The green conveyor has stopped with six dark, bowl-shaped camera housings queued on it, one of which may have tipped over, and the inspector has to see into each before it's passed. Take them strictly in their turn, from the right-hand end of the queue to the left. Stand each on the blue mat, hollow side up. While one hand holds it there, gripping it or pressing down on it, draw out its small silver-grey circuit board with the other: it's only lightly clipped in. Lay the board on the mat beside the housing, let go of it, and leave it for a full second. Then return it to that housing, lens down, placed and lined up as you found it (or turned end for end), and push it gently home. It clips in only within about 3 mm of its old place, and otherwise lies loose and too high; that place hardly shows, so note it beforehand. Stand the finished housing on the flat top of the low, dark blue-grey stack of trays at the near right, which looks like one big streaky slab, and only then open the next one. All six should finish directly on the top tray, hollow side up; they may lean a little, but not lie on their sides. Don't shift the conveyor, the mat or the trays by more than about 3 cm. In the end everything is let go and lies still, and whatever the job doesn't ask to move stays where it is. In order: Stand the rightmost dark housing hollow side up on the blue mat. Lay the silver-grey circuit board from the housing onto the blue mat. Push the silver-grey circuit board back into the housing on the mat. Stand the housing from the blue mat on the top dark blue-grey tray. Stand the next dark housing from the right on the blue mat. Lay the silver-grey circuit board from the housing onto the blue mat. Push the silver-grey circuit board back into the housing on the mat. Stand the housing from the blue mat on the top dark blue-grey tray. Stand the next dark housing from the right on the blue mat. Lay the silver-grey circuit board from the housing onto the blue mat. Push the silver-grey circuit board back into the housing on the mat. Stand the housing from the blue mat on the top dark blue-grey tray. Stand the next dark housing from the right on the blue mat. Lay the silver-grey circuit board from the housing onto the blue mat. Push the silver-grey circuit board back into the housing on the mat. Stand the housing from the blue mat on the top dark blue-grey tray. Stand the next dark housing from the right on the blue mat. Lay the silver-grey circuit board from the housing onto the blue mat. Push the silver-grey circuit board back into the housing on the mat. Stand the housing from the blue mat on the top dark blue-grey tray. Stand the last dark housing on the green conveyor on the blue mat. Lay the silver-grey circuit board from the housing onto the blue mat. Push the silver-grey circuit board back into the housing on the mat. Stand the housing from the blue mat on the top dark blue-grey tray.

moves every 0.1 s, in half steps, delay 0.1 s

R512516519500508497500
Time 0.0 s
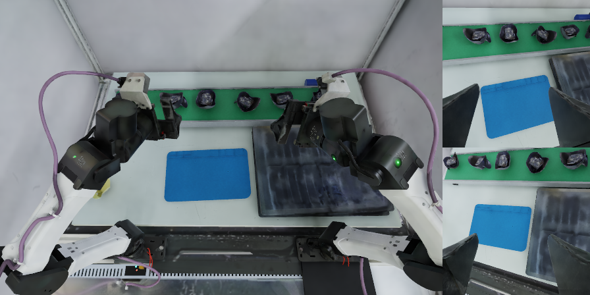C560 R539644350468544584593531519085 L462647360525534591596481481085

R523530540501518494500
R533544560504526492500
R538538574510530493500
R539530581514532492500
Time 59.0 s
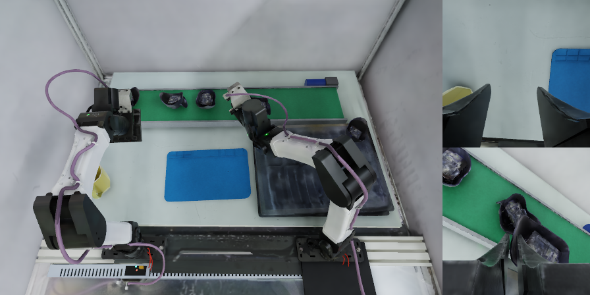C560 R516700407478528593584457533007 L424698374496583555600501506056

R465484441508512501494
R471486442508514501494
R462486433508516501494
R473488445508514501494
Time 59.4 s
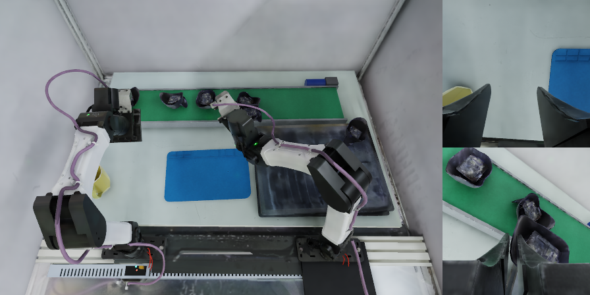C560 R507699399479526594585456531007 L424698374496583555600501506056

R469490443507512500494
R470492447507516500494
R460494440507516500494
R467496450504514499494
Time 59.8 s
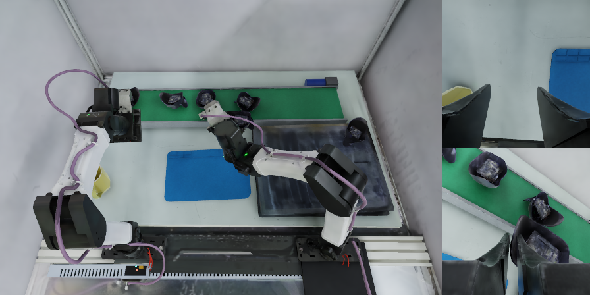C560 R501698392481524595585456528007 L424698374496583555600501506056

R460498447503512498494
R464502449504516495494
R457502443504516495494
R465506451504514495494
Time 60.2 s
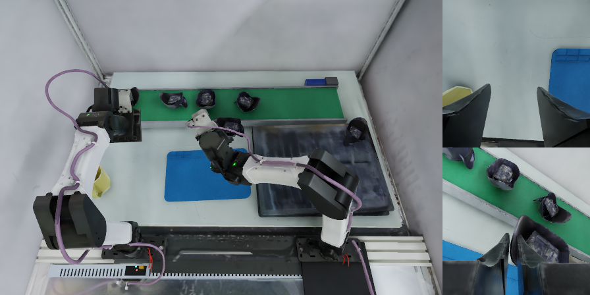C560 R492697384482521596586457526007 L424698374496583555600501506056

R466508445502514493494
R469506449502516493494
R457504440504516492494
R470508450504514492494
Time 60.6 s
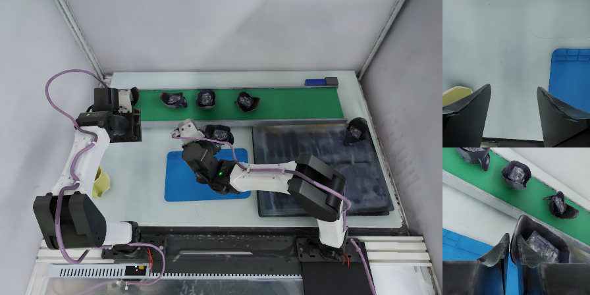C560 R483697377484520597587457523007 L424698374496583555600501506056

R471520445503512490494
R475528446503514490494
R463532441506516491494
R477528452504514492494
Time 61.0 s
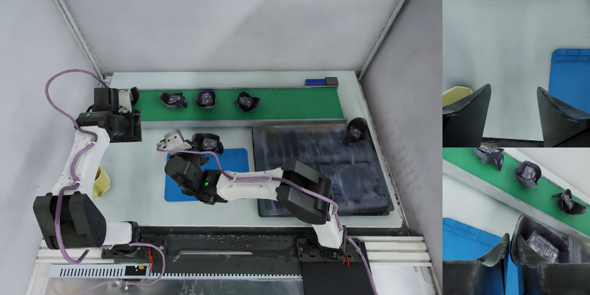C560 R474698369485519597588457521007 L424698374496583555600501506056

R486548458506512491494
R503564470506514491494
R502580476507516492494
R504564482505514494494
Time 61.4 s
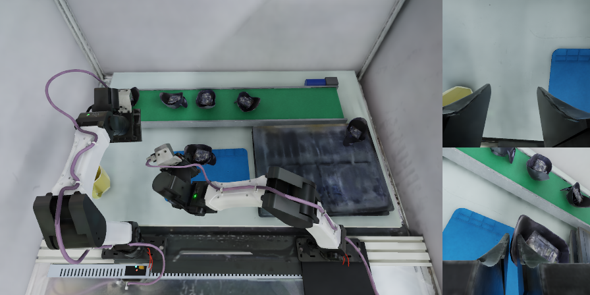C560 R469706363487518598587454520007 L424698374496583555600501506056

R505556486508512497494
R506540488508512501494
R506540491510512503494
R510546490508510501494
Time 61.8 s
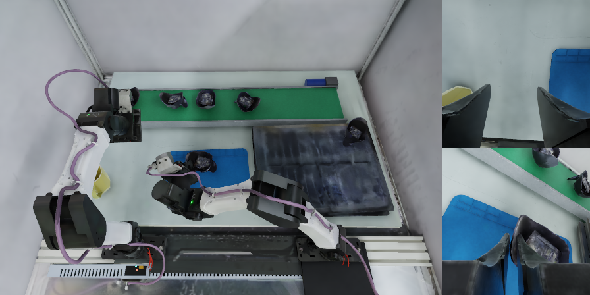C560 R468716363491518598586452517007 L424698374496583555600501506056

R510540490507508500494
R512530489507508500494
R515526486506508498494
R518530487505508494494
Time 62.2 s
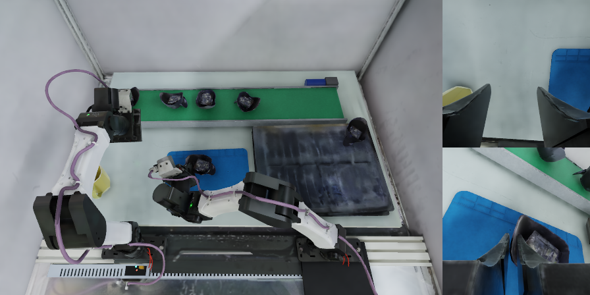C560 R467721363492516598588455515007 L424698374496583555600501506056

R519532486505506494494
R519532486504506492494
R519530486504506492494
R522530486504506489494
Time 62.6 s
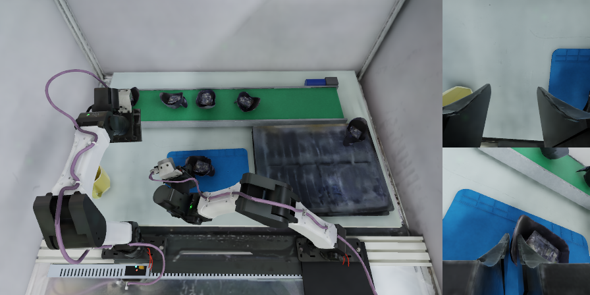C560 R467724363492516598588456514007 L424698374496583555600501506056

R522526486504506489494
R522522486504506489494
R524518485504506489494
R524516485504506489494
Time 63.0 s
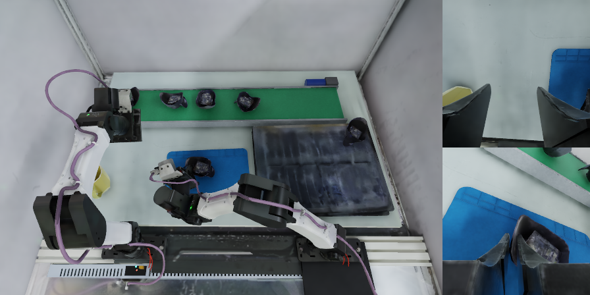C560 R467726363492516598589456514007 L424698374496583555600501506056

R524516485503506488494
R525518486503506488494
R523518488503506488494
R518516491502504489494
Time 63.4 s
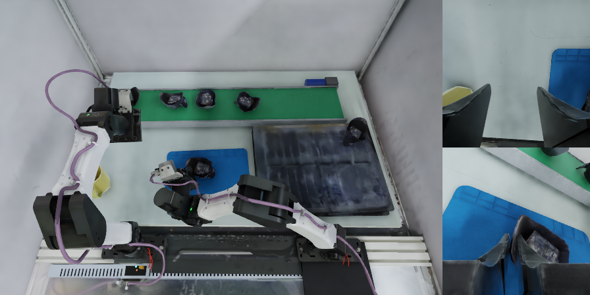C560 R468726362493514599589455513007 L424698374496583555600501506056

R515512496501502492494
R510510500
R507508502
R505508504
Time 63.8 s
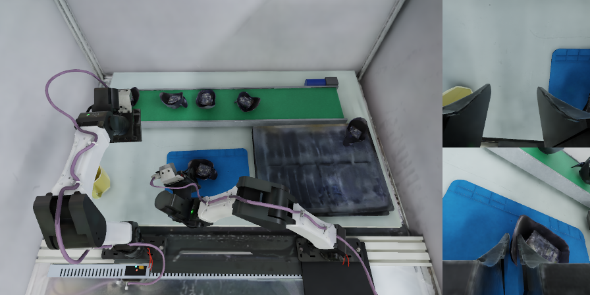C560 R469726361495513599587453511007 L424698374496583555600501506056

R504506502
R501506502
R500506500
R500506500
R500506500
R500506500
R500506500
R500506500
R500504500
R500504500
R500504500
R499504498497500500530
R499504498497500500530
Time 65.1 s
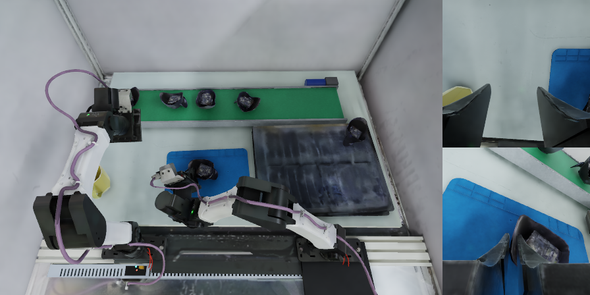C560 R469727361495513599587452511008 L424698374496583555600501506056

R499502498499500498526
R496488501
R496488501
R496488501
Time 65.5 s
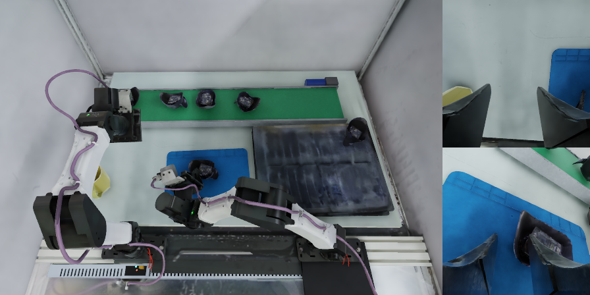C560 R470729361495514599586451511036 L424698374496583555600501506056

R496488501
R490470483 L522508496494488495495
R482454466 L546516491488476491495
R480442457496486508500 L568526484482464486500
R480428450490474517500 L584530479478458484500
R494418459486462528540 L582528476477450482500
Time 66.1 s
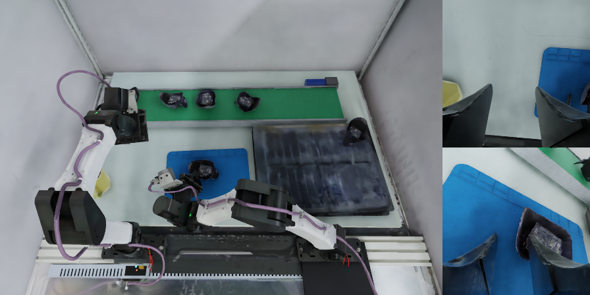C560 R470729357493517598584447515036 L431700373496586551599497514052

R503414470484456535540 L578528474475444484500
R511424484482452539537 L577528472475442484500
R510434493483448540511 L578530471474442485500
R512444503483446540507 L579530468474442485500
